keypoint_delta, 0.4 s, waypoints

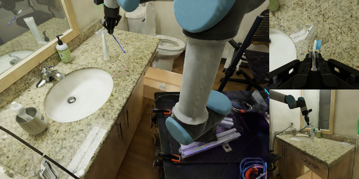R -133 390 802, -17 96 23, 70 -5 71, 6. Camera 618, 0 74 67, 100 0 0

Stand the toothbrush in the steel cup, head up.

R521456334445464546430461541
